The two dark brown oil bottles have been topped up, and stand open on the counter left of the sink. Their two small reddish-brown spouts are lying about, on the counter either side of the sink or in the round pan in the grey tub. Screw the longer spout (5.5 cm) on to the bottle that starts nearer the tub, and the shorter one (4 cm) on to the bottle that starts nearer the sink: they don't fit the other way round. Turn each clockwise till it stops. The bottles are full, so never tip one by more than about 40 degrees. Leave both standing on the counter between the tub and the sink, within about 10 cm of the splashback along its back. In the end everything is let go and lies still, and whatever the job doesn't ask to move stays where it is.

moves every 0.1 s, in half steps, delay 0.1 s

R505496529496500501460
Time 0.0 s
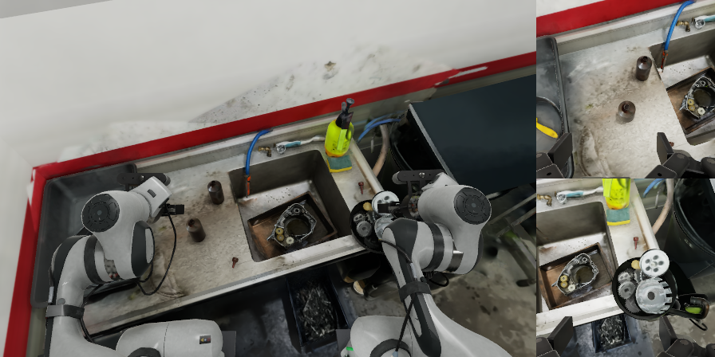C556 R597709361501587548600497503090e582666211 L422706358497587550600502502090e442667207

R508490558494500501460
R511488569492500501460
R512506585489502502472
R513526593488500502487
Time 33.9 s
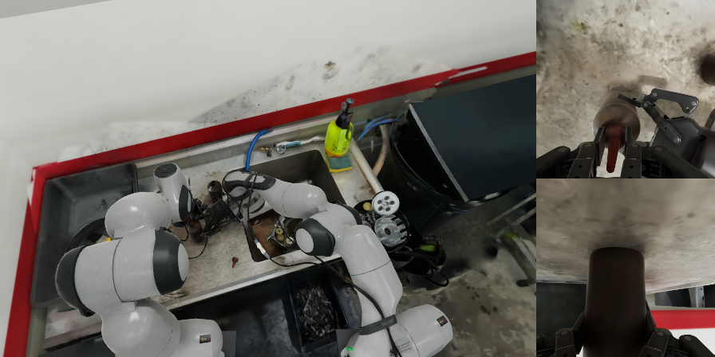C556 R420799382420538453551500414060e544708342 L423782384500600501568499574025e436641292

L500508490498590502490
L500508490498590502490
L500508490498592502490
L500508490498592502490
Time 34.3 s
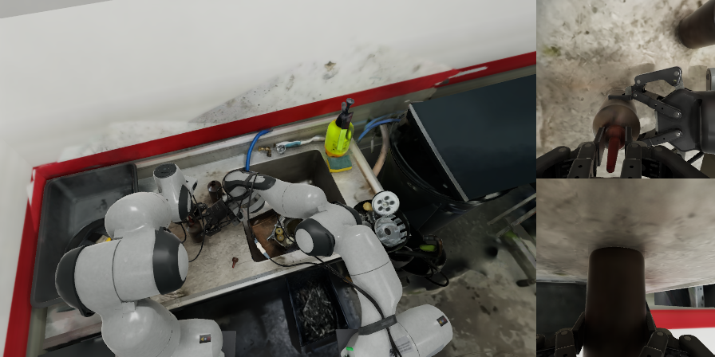C556 R420799382420537452551500414060e544708342 L423782384501600501592499539025e436641292

L502508490498596502490
L499508492499596504490
L499508492499596504490
L499508492499596504490
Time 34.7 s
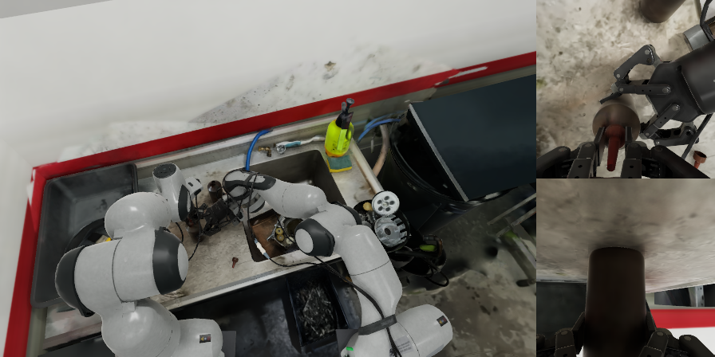C556 R420799382420537452551500414060e544708342 L423782384501600501600499497025e436641292

L499508492499598504490
L501504494499574504490
L500502498497548504490
L500502498497526504490
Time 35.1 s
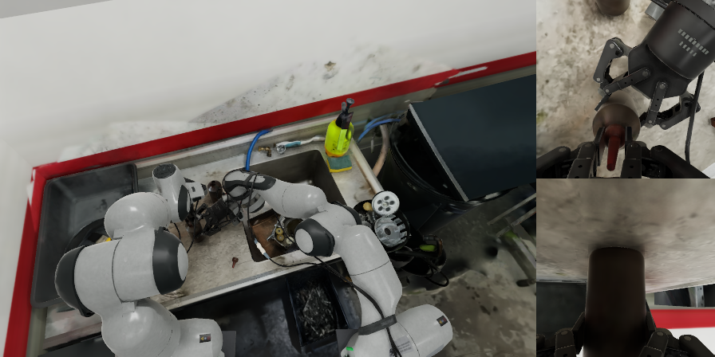C556 R420799382420537452552500414060e544708342 L423782384502600501592499460025e436641292

L500502500497518504490
L500502500497516504490
L500502500497514504490
L500502500497514504490
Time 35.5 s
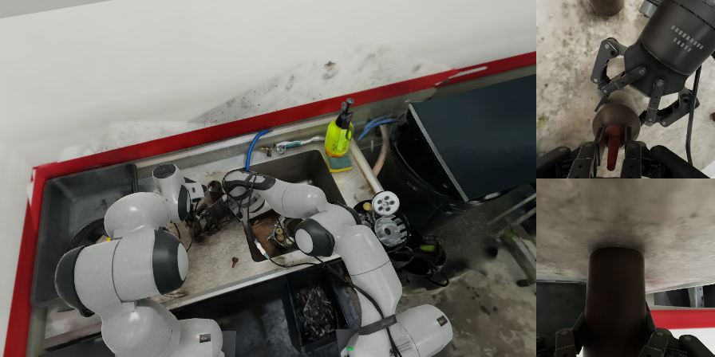C556 R420799382421538452552500414060e544708342 L423782384502600501590499457025e436641292

R500502498498500500530 L500500500497514504490
R500502498498500500530 L500500500497512504490
R526500515498500500530 L500500500498508502490
R552494531498502500521
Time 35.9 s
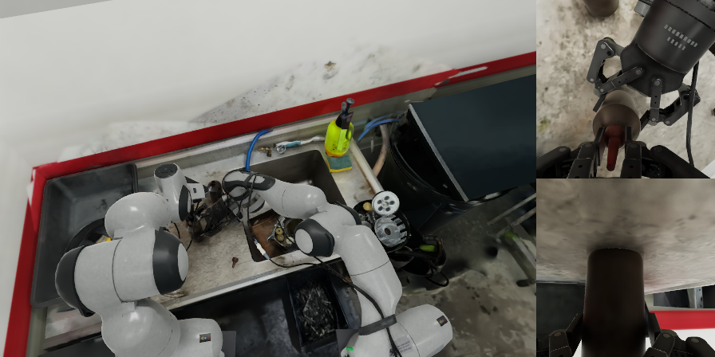C556 R420799382421538452552500415075e544709342 L423782384501600501587500452025e436641292

R553488537498502502509 L494500497
R562474543 L477486518500498502490
R566464542 L461470540500502502490
R564460539 L453460553
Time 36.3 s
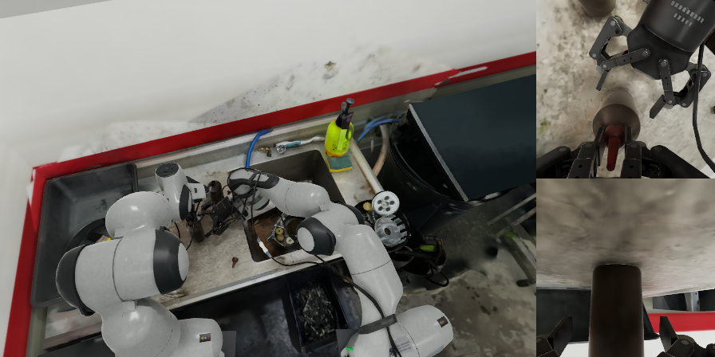C556 R427801386422539452552499415090e546709344 L423782384500600499587500450025e436642293

R567454538 L443458572502508500490
R569448536 L438462581502514500490
R568444532 L437470583502516500490
R568440530 L437476587502518500490
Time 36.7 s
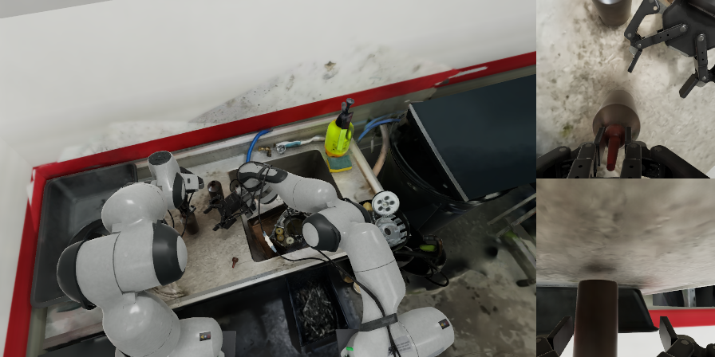C556 R434799392421538452552499414090e551708346 L416777392500600499583500445025e435643297

R571438526 L438480589502520500490
R569438522 L441480587502520498490
R555450511 L440480589502520498490
R540460501 L440480591502520498490
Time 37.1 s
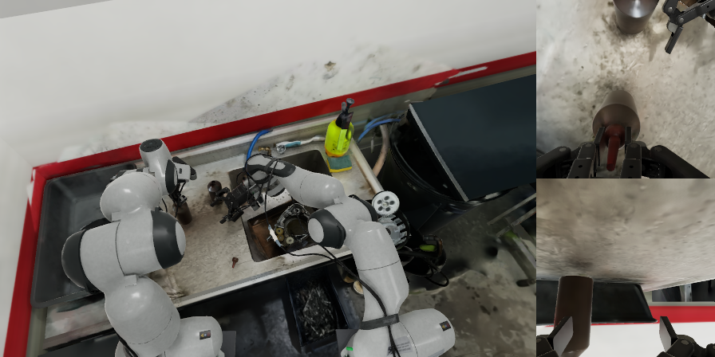C556 R442793398421538452552500415090e554705347 L407776403499600499576500435025e432647305

R526470492 L442480590502520498490
R518476487 L442482592502520498490
R518476487 L442484594502520498490
R518476489 L444484592502520498490
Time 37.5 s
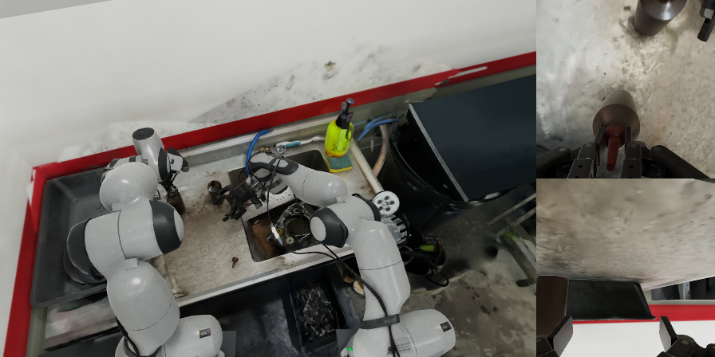C556 R444792399421538452552500415090e556703347 L398775414499600499568500427025e428652313

R518476491 L444484594502520498490
R514484488 L443486596503522496490
R509496485 L445486594503520496490
R503506484 L445488596505520497490
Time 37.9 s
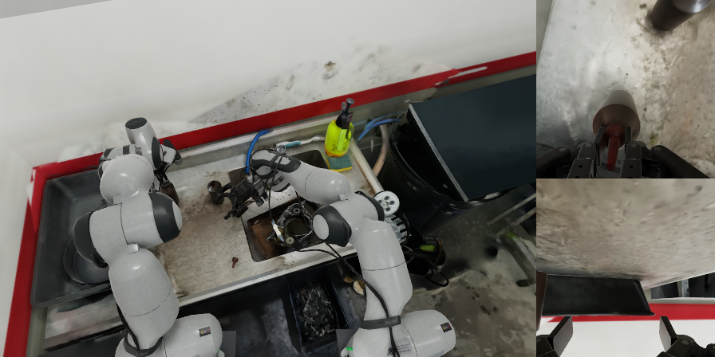C556 R446788399421538452552500415090e557700347 L390775425499600498559499419025e424659322

R496508489 L447490598505520497490
R492506497 L449490597505520497490
R491502505 L454494592505516497490
R492500509 L461496585504512499490
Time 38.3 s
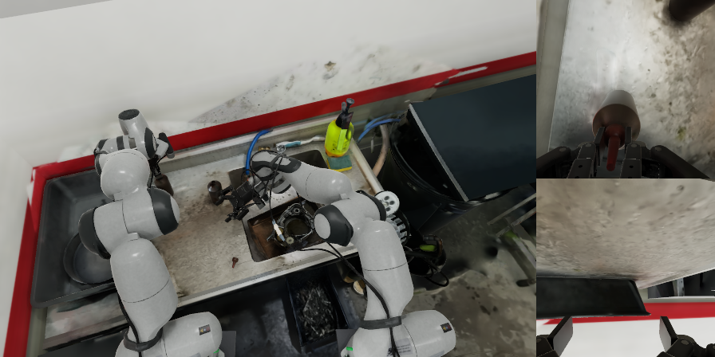C556 R447789396422538451553498415090e558698346 L381776436499600498549498413025e419668330

R492500511 L467496576504508499490
R494502511 L475494565504504499490
R494504509 L480490556
R495504507 L486486546504502499490
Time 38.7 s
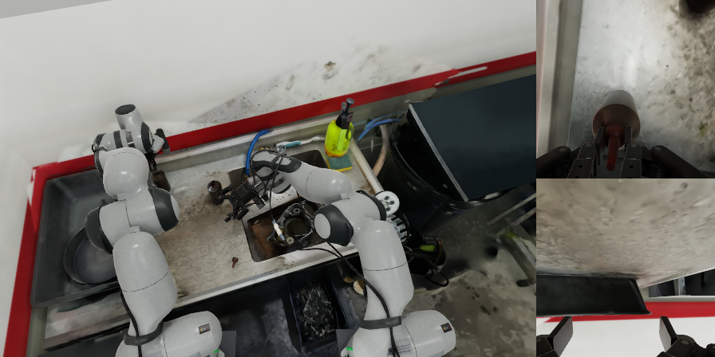C556 R447788397421537451552499415090e558698346 L376778443500600498546498411025e416678336

R495504505 L492486537
R495504505 L497488532
R495504503 L499492528
R495504503 L502494527
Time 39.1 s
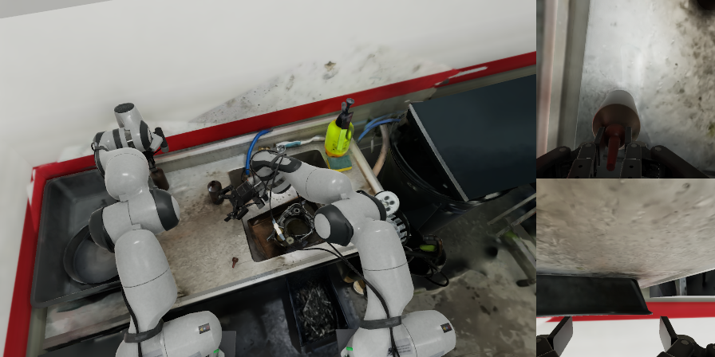C556 R446789397421537452552500414090e558698346 L373780446500600498545498411025e414683338

R497502504 L502496527
L502490525
L502486523
L505482519
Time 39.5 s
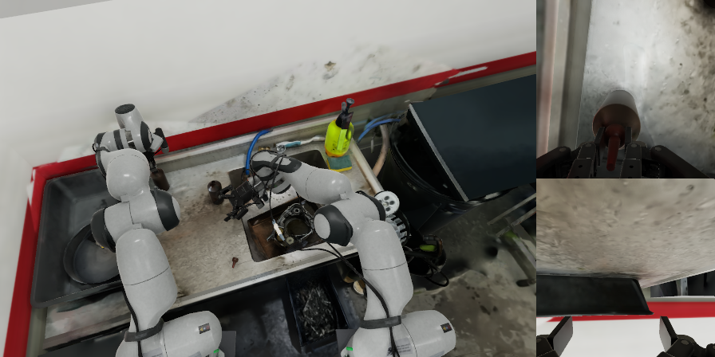C556 R446789397420537452551500414090e558699347 L373782448500600498545498411025e414686339

L505482517
L507482517
L507482517
L506484515
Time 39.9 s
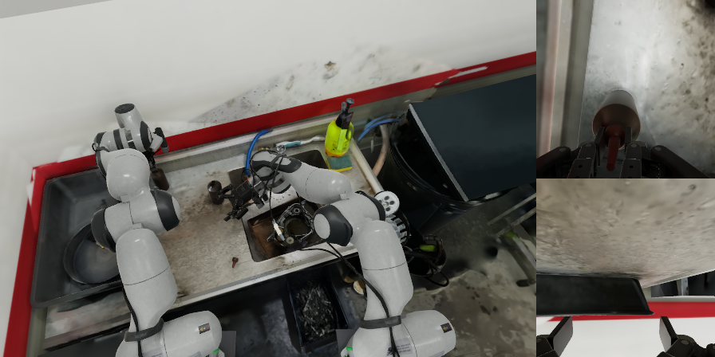C556 R446789398420537452551500414090e558699347 L373782448500600498545498411025e414687340

L505486509
L503492505
L504498503
L504500501
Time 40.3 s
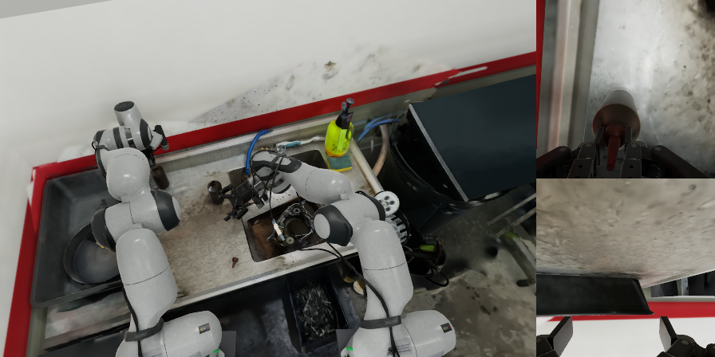C556 R446789398420537452551500414090e558699347 L373780450499600499545500411025e414687340

L504502499
L504500501
hold
hold
hold
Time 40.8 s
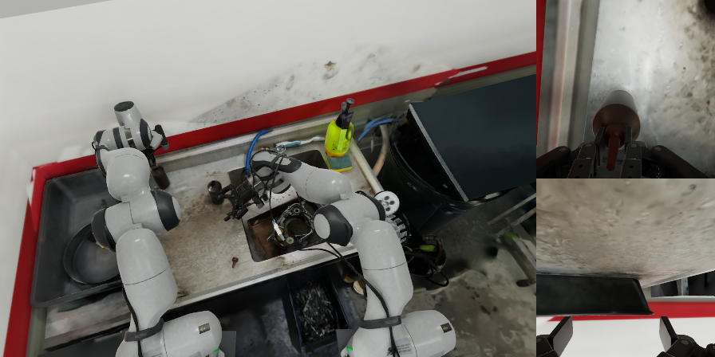C556 R446789398420537452551500414090e558699347 L373780450500600500545500411025e414687340

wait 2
L500508498
L500516498
L500516498
L500516500
L498510502
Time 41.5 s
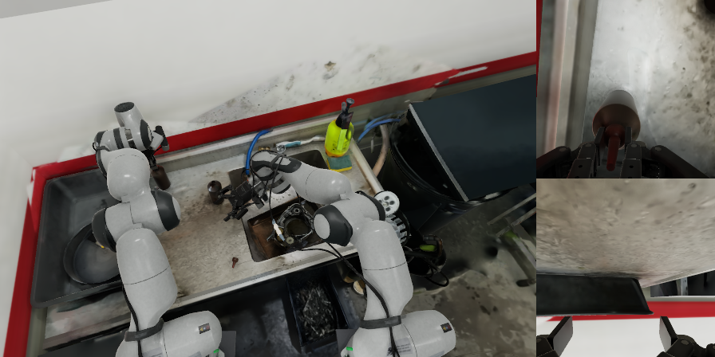C556 R446789397420537452552500414090e558699347 L373781450501600499545499411025e414687340

L498506502
L497502504502500502519
L497500504504500503519
L497496504504500503519
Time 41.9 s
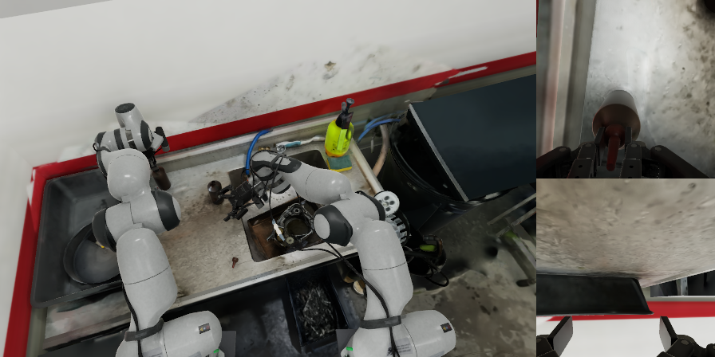C556 R446789397420537452552500414090e558699347 L374782449501600499545498411027e414688340

L497494504502500502513
L500470498
L501446496
L501426494
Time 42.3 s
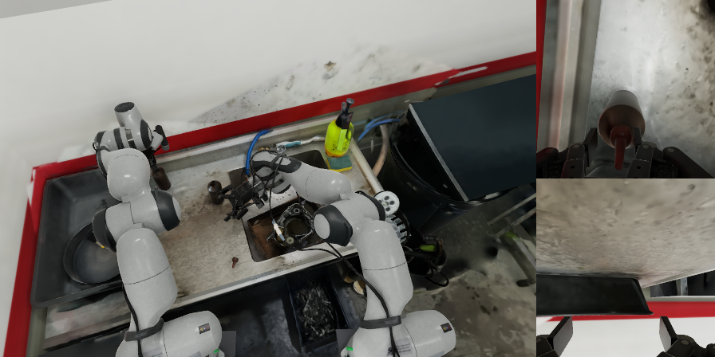C556 R446789397420537452552500414090e558699347 L373780451500600500545500411043e414687340

L502414490
L521428469
L542448446
L559468427
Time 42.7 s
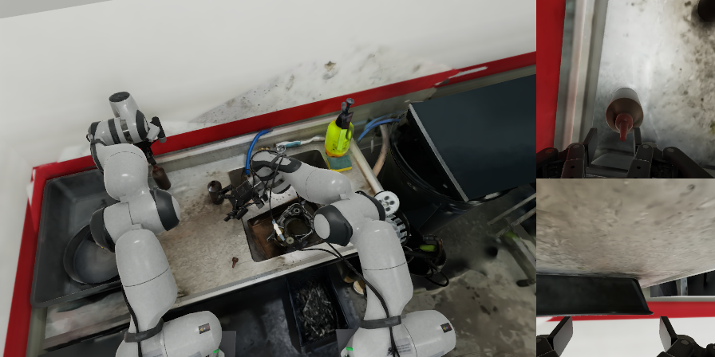C556 R446789397420537452552500414090e558699347 L374768451500600501545501410043e415683338

L572488411
L576498401
L579506396
L562508411
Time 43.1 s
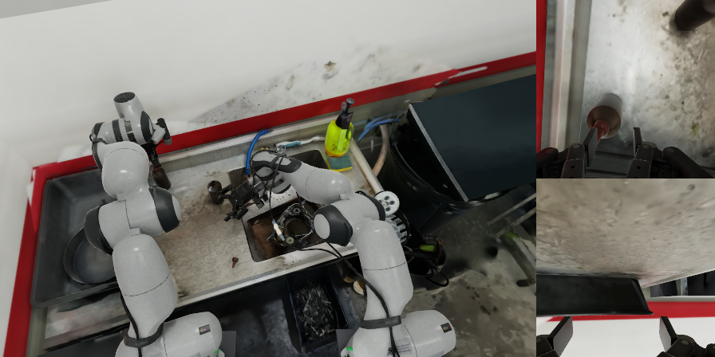C556 R446789397420537452552500414090e558699347 L382765444500600500543500410043e419672332

L562510411
L564512411
L571514406
L558512421
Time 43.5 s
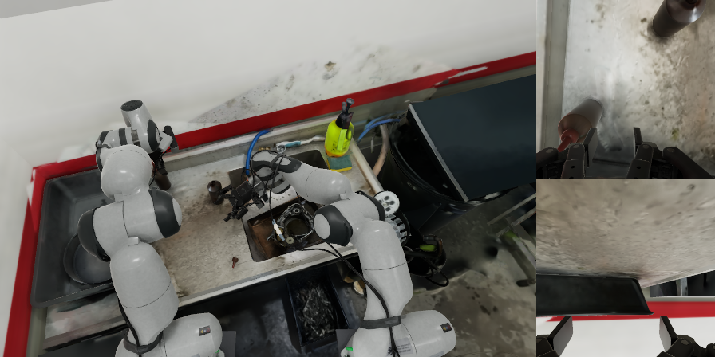C556 R446789397420537452552500414090e558699347 L391766434501600499543499410043e423662325

L560512419502492502500
L563512415502488502500
L570516408502486502500
L560512423500488502500
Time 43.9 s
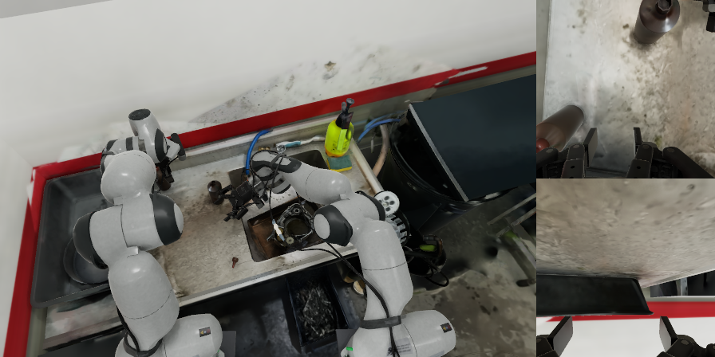C556 R446789397421537452552500414090e558699347 L399768426501600499545499411043e427656318

L560512419500484502500
L563512417502478502500
L570516412502472502500
L557514425502478502500
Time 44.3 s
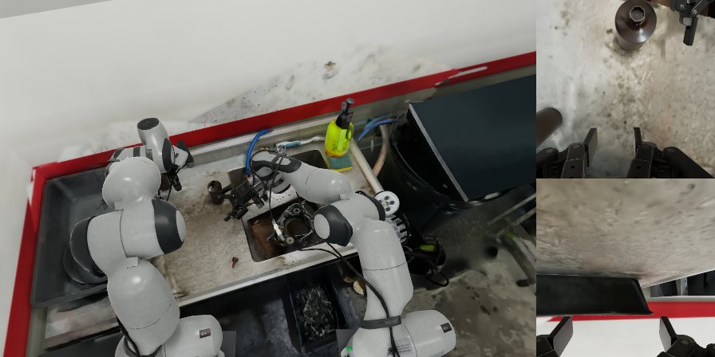C556 R446789397421537452552500414090e558699347 L407770418501600499552499414043e430651312

L560514421502478502500
L560514419502476502500
L568518412502472502500
L555514424502476502500
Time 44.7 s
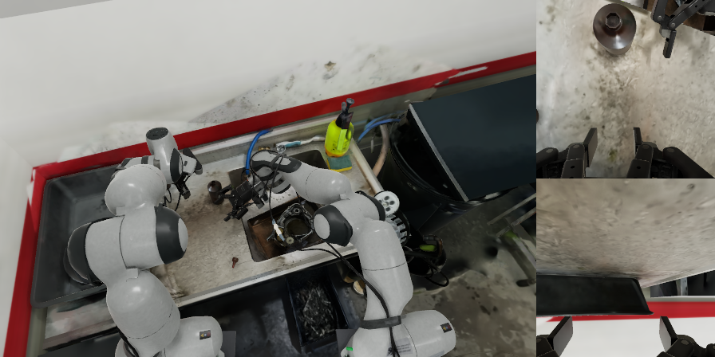C556 R446789397421537452552500414090e558699347 L415772409501600499561498420043e433647307

L558514421502476502500
L560514419502474502500
L568518412504472503500
L555514426504478503500
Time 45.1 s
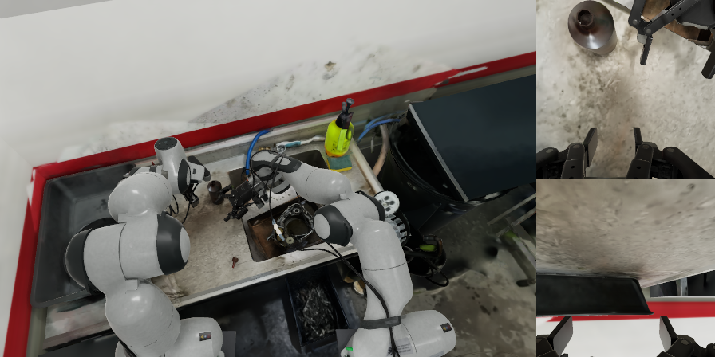C556 R446789397421537452552500414090e558699347 L423775401501600498570498428043e435645301

L558516423504478503500
L558516419502474502500
L565520414502472502500
L553516426502478502500
